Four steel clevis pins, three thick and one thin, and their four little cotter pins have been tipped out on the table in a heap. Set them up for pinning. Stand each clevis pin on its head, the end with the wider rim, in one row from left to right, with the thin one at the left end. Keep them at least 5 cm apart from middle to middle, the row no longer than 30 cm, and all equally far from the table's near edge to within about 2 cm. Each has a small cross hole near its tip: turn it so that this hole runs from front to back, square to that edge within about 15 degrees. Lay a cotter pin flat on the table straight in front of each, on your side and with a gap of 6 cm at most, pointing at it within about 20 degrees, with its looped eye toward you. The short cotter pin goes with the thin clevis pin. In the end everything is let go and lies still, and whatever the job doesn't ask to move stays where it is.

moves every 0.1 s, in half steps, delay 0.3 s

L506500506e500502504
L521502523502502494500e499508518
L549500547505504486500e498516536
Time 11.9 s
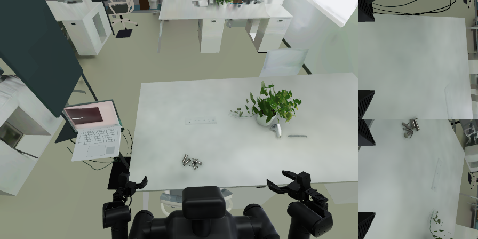C550 R623743348466559574591500542108e611756250 L425779368518558580597502478108e430763240

L574502570507506482500e497522556
L599500584507510478500e495526574
L622496593505514476500e494526591
L638492596503516478500e494522605
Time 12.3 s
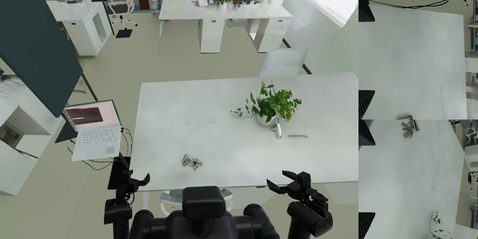C550 R623743348466559574591500542108e611756250 L431779374522555581597496477108e430766245

L656490593501520480500e493516613
L665492582497522486500e493506621
L666494568494522492500e494496625
L661502552490522499500e492484625
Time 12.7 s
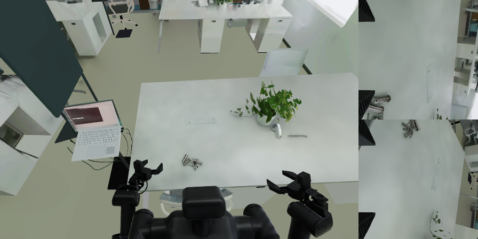C550 R623743348466559574591500542108e611756250 L456779393537548580593481468108e429770263

L643512539487520509500e491474623
L620524529485518517500e493464617
L593530520487516523500e492458607
L561540512488512527500e490452593
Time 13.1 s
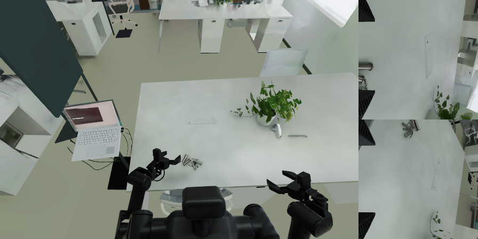C550 R623743348466559574591500542108e611756250 L488779405550551570587475457108e427769287

L535544510488508529500e489450581
L509544511490504531500e492450571
L493538510492502529500e494454559
L483530509494500526500e493460545
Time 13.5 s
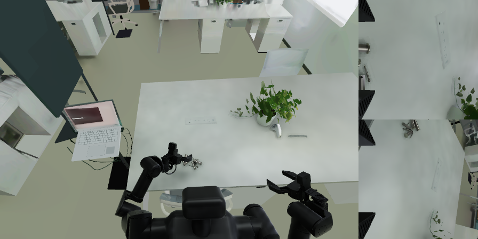C550 R623743348466559574591500542108e611756250 L504784409548563561586482451108e426762306

L481522509495500520500e496470532
L486512507499500512500e497482518
L492506502e498492506
hold
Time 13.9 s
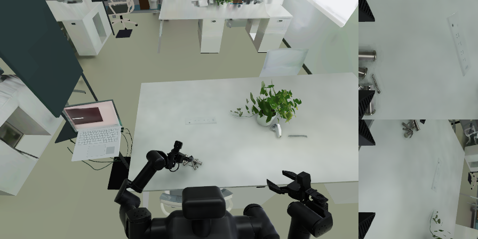C550 R623743348466559574591500542108e611756250 L503793411534576556587497451108e424752318

hold
hold
hold
L500502500500500500480
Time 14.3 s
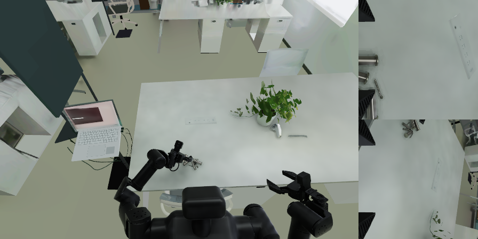C550 R623743348466559574591500542108e611756250 L502794411531577556587500452108e424751320

L502504500500500500480
L504506498500498500463
L504508496500498500472
L506508494498500498464
L506506496500500500475
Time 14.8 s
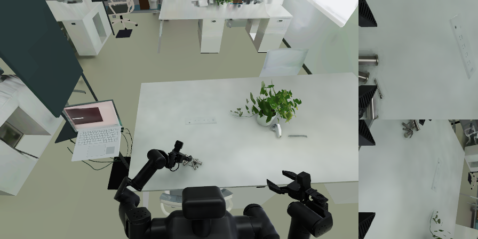C550 R623743348466559574591500542108e611756250 L502794411531577556587500452096e424750320

L506506496500498500464
L506508496500500500474
L504524496498500498483
L502540498500500500494
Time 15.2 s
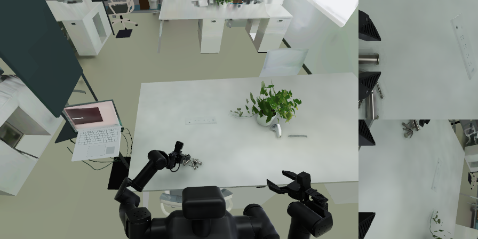C550 R623743348466559574591500542108e611756250 L503795411530577556588501453051e424751319

L498546496
L500538494
L500526498
L502520496
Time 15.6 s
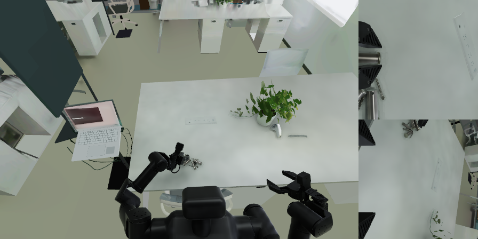C550 R623743348466559574591500542108e611756250 L503800411530577556588500453030e424753318

L504512496498500500495
L504510496498500500495
L504508498500500500494
L504506496
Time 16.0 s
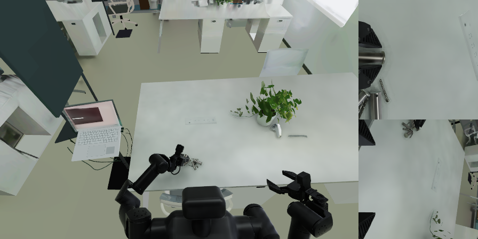C550 R623743348466559574591500542108e611756250 L503805410530577556588500453029e424753317

L504506496500500500475
L504504496498500500476
L502502498498500500482
L502502498500500500482
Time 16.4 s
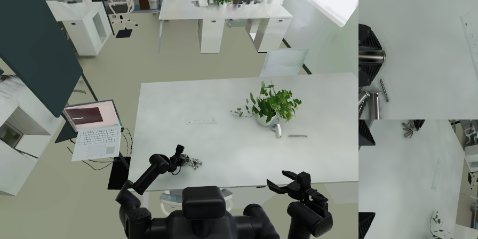C550 R623743348466559574591500542108e611756250 L504805410530577556588500453022e425754317

L500502498500500500482
L500494498
L500486498
L500468500
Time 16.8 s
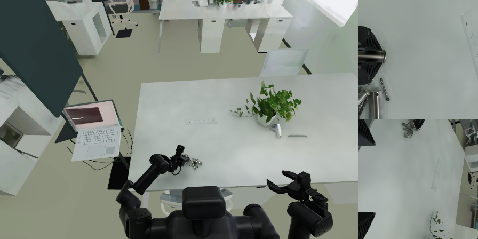C550 R623743348466559574591500542108e611756250 L504805410530577556588500453019e425754317

L500450506
L503442510
L502444508
L502458506
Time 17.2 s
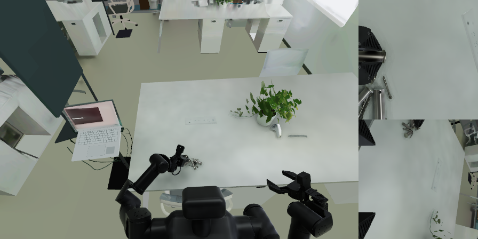C550 R623743348466559574591500542108e611756250 L504803408529578555588500453019e425754317

L502470508
L502482506
L502488506
L500490506
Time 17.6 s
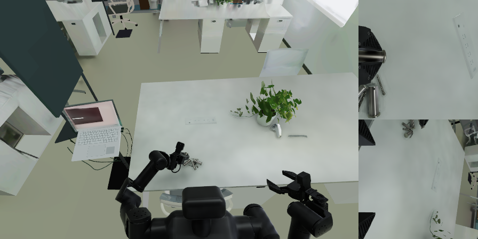C550 R623743348466559574591500542108e611756250 L504795409529578555588500453019e425752319

L500492504
L500492504
L502492504
L500494504
L500496502
hold
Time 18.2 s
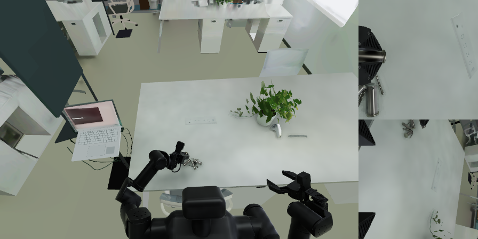C550 R623743348466559574591500542108e611756250 L504794409529578556588500453019e425752319

hold
hold
hold
L498500500502506504490
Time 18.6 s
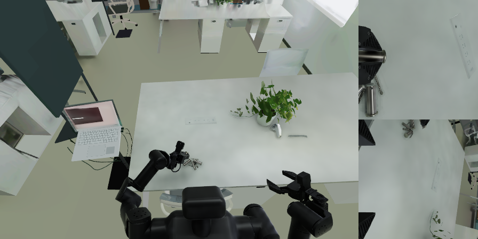C550 R623743348466559574591500542108e611756250 L504793410530577556588500453019e425752320

L496500500504510508490
L490502501511522517490
L486504497516532525490
L478502497522542537490
L478502495527550542490
L478502495527552544490
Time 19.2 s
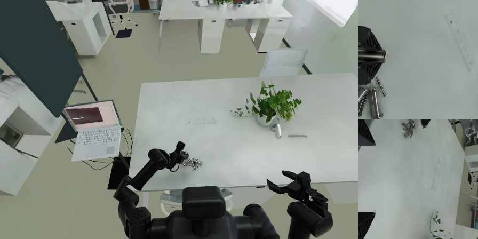C550 R623743348466559574591500542108e611756250 L503793410530576557582510444019e422748321

L478506493525552547490
L478506493525550549490
L476506493525550549490
L474508494525550549490
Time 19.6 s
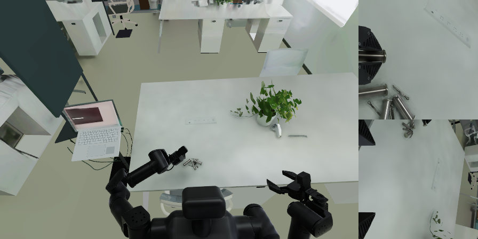C550 R623743348466559574591500542108e611756250 L498793410528574561551542425019e413735325

L470508496525548549490
L470508496523548551490
L468508496523548553490
L466506498525548553490
